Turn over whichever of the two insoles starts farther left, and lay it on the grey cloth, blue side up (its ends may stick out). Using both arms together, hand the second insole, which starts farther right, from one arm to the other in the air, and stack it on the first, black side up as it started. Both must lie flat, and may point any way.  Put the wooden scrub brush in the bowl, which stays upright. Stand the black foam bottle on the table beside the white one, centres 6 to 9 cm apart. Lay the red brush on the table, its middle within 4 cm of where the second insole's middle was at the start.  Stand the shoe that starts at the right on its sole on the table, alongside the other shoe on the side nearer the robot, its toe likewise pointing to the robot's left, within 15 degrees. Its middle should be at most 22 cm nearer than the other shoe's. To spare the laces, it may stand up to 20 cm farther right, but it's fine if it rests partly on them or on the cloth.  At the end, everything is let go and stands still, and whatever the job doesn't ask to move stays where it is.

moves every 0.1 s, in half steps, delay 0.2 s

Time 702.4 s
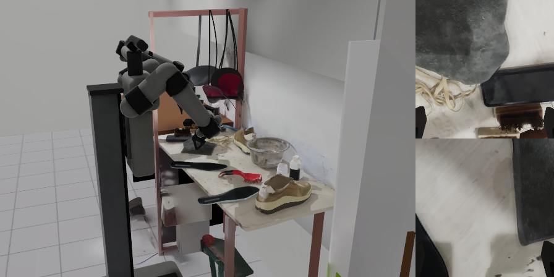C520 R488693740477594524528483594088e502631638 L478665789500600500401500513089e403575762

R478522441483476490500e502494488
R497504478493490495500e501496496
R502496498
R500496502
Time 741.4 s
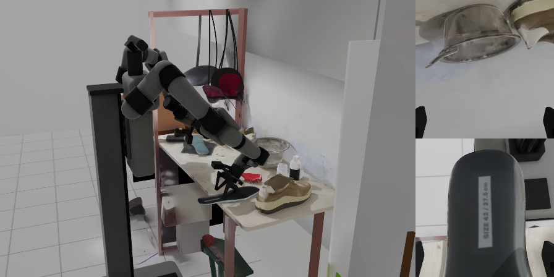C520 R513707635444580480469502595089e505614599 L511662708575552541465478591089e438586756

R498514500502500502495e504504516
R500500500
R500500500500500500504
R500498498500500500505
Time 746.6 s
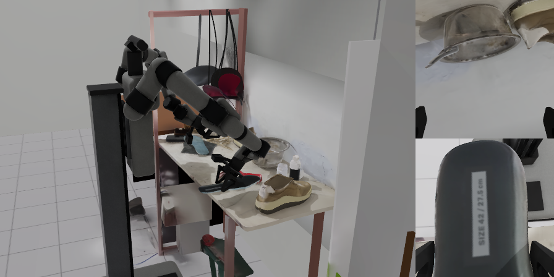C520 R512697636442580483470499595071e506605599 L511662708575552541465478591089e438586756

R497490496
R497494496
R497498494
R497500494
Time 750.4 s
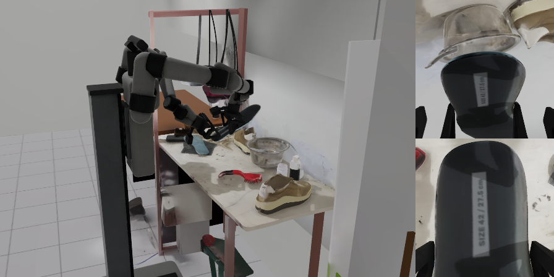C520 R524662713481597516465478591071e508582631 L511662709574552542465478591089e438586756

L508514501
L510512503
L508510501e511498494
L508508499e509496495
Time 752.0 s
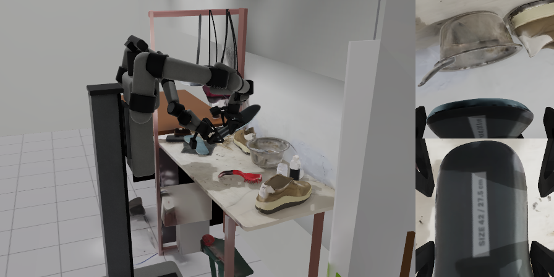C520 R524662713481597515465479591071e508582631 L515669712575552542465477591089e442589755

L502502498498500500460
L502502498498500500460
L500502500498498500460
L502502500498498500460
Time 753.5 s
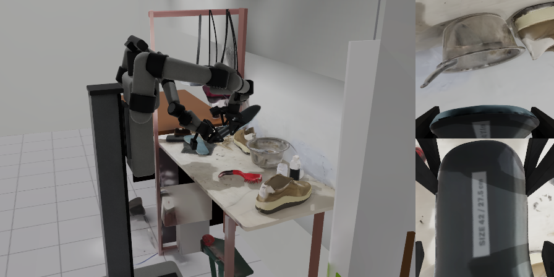C520 R524662713481597515465479591089e508582631 L516670711575552541465479591068e442589755

hold
R502488498
R503474495
R507454493
R511440490
R509444493
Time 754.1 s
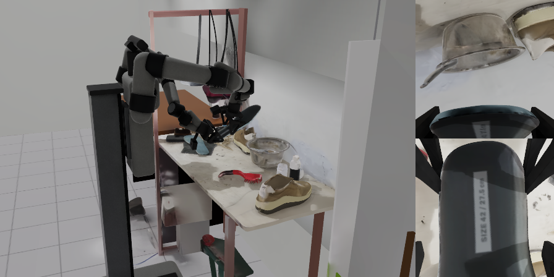C520 R525661713480597515466478592089e508582630 L516670711575552541465479591068e442589755

R507458495
R503480495
R500490500
R498494500
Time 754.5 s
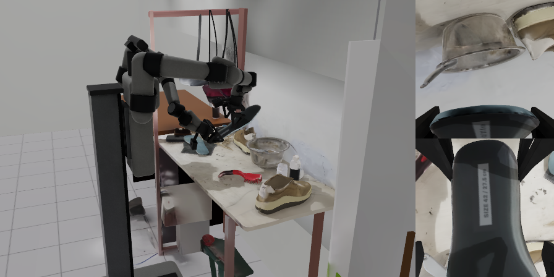C520 R527651710480597515466479592089e507577628 L516670711575552541465479591067e442589755

R500494502
R500496502
R498496502
hold
hold
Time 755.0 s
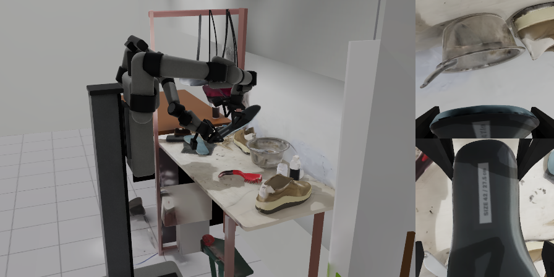C520 R527651710480597515466479592089e507576628 L516670711575552541465479591067e442590755

L503504508496494501490e500504500
L510510529488476502490e499516504
L519520562476454499490e493530509
L513536595466432501490e488544514
L495558622460416504490e482552515
L474572635458404504490e478558515
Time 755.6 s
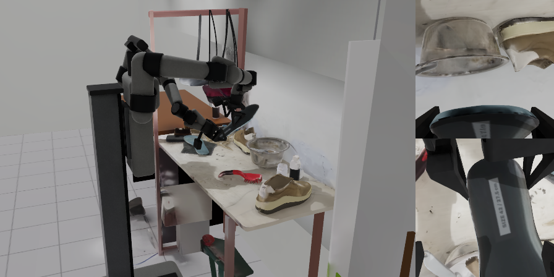C520 R527650710480597515466479592089e507576628 L519672719565558549446490584067e441593756

L447584639461398507490e474560514
L421592630463400509490e469558512
L406590612469406510490e469552510
L401580588475416511490e473544506
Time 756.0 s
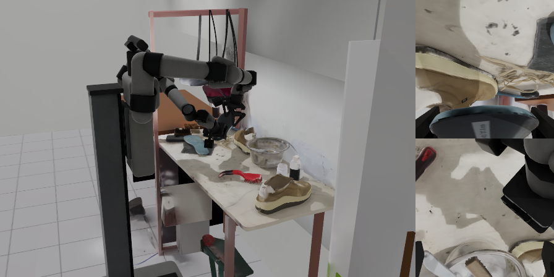C520 R527650710480597515466479592089e507576628 L514684746525576561405506531067e437604759

L417562558481436509490e478534505
L446540532489462506490e486520502
L475518511497484505490e494510501
L494504503
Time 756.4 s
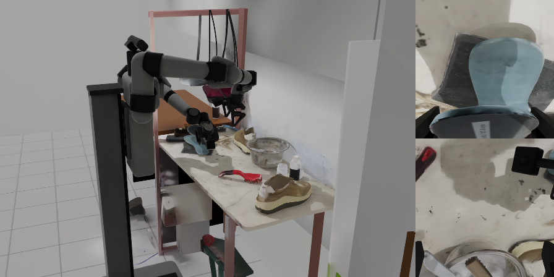C520 R527650711480597515466479592089e507576628 L499697762492585552402502481067e432611760

hold
hold
hold
hold
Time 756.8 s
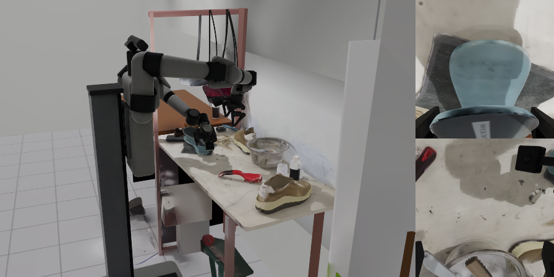C520 R527650711480597515466479592089e507576628 L495699763486586550403499474067e431613760

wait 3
L500506498
L500512498
L498520498
L498524498
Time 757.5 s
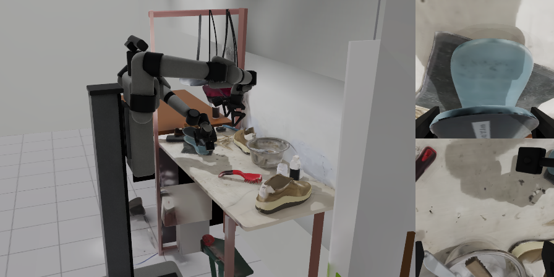C520 R527650711480597515466479592089e507576628 L495700763486586550404499473067e432613760

L500522498e512500496
L500518498e512494496
L502506498500502498523
L508498499499502496523
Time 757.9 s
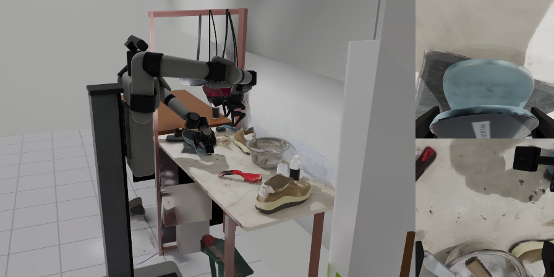C520 R527650710480597515466479592089e507576628 L494705763485585550404499473067e432615759

L506496499500502498520
hold
hold
hold
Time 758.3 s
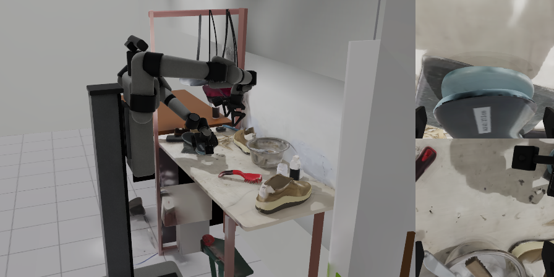C520 R527650711480597515466479592089e507576628 L494705763486586550404500473088e433615759

hold
L500484500
L498470500
L489446512490500497500
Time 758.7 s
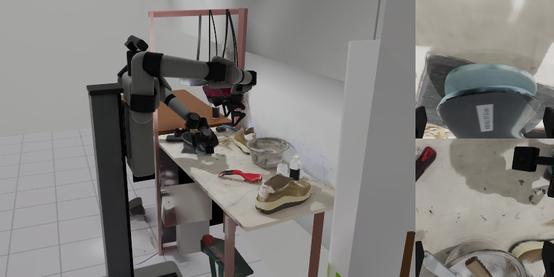C520 R527650711480597515466479592089e507576628 L495705763487586550404500474088e433614760

L477430523481498497500
L470422547475498493500
L463426554471498492500
L453432555469498492500
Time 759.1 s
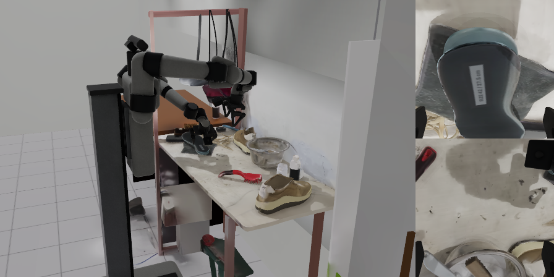C520 R527650711480597515466479592089e507576628 L493696763488590542403499474088e428607762

L449438552467498493500
L452440547467498493500
L456440546469498492500
L468454543479496495500
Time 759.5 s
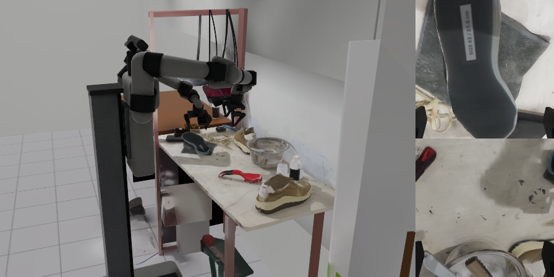C520 R527650711480597515466479592089e507576628 L487681771495598518403500475088e411589764

L479466537489496495500
L491484511494500499500
L497494506
L499496506
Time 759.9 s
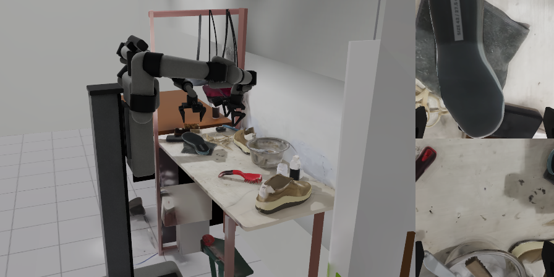C520 R527650711480597515466479592089e507576628 L481672777500600500403500474088e403578762

L499498506
L499498504
L499498504
L498498502
L499498504
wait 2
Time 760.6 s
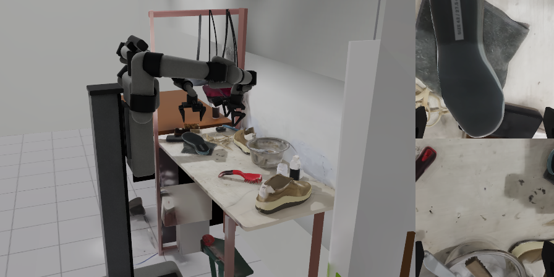C520 R527650711480597515466479592089e507576628 L481672778500600500403500474088e403577761

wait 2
R509518489497512505500e500504498
R528564458490542516500e501512492
R560620411477576525500e502522484
R592648366469598522500e503528477
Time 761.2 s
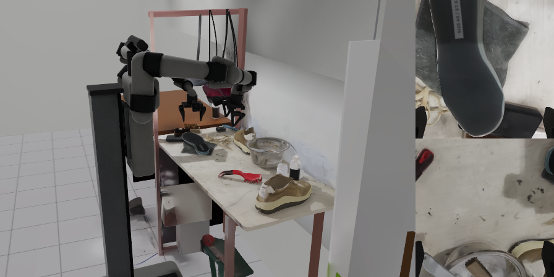C520 R527652710478596515472479594089e507577628 L481672778499600500404499474088e403577761

R591634354470594514500e501526478
R560584393481562507500e500516484
R530532453492526501500e501506494
R511506492500506498500
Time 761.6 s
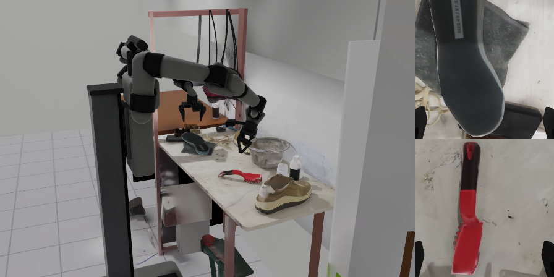C520 R541678685473596510532499595089e507581625 L481672778499600500404499474088e403577761

R505500503
R505500503
R504502501
R504502501
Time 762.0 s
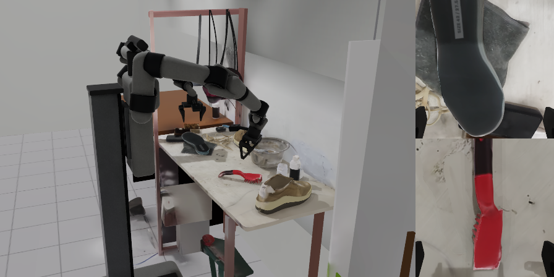C520 R543680681473596510538501592089e507581624 L481672778499600500404499474088e403577761

hold
hold
hold
hold
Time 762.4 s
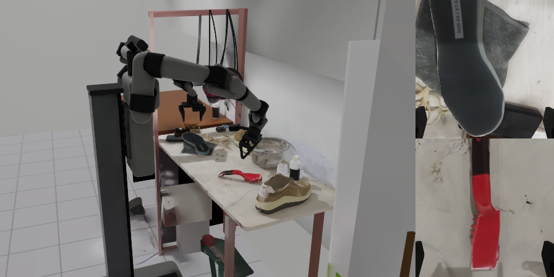C520 R543680682473596510539501592089e507581624 L481672778499600500404499474088e403577761

R502510500500500500479
R504522499500500500479
R504540497500500500488
R497556496
R494560501
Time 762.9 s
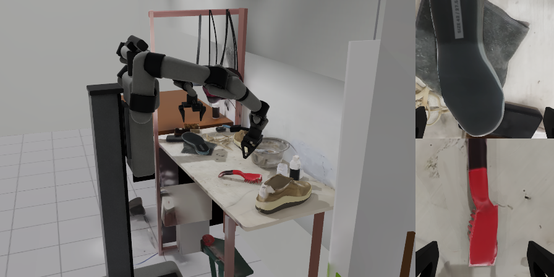C520 R545682682475596510539500592066e507583625 L481672778499600500404499474088e403577761

R496558503
R496558503
R496558501
R494558503
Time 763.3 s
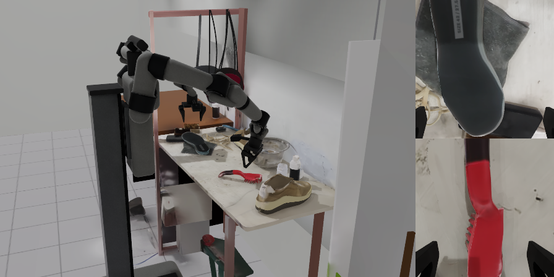C520 R545693681475596510539500592066e509591628 L481672778499600500404499474088e403577761

R496558503
R494548503
R492538501
R494518503500498502460
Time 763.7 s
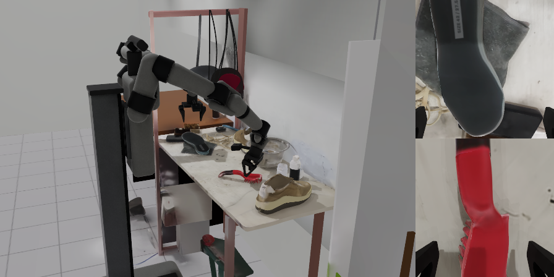C520 R546704681475596510539501592066e509599631 L481672778499600500404499474088e403577761

R496506503500498502460
R496502501500498502460
R496504499500498502465
R495504497500500500465
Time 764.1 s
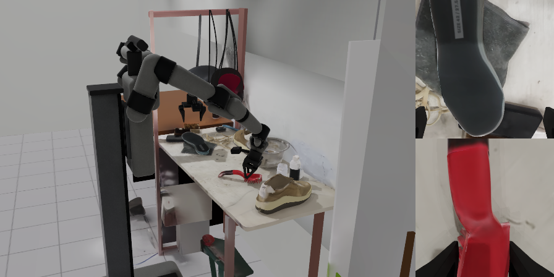C520 R546707682475596510539500592036e509602633 L481672778499600500404499474088e403577761

R496502499500500500465
R496488499
R498474498
R496454484
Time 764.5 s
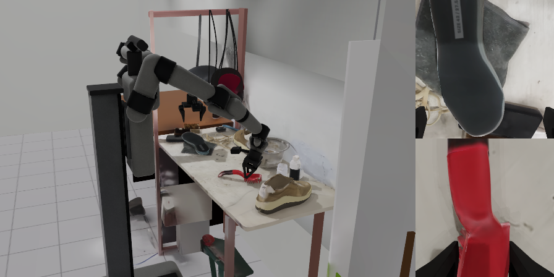C520 R545707682474596511538500592036e509601632 L481672778499600500404499474088e403577761

R500438468
R503448461
R507462465
R501482480
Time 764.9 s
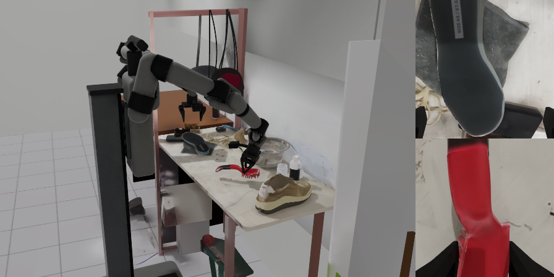C520 R543699680473596511537499593036e509595628 L481672778499600500404499474088e403577761

R499494492
R497498496
R497500496
R497500496
